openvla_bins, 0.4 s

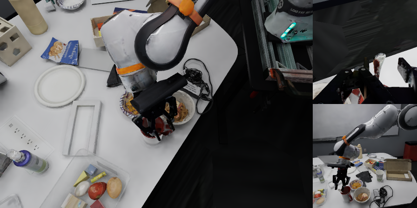R 25 85 622, 37 81 45, -81 52 -27, 50. Camera 785, 1 -46 -89

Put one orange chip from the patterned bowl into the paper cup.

110 89 116 136 131 137 86
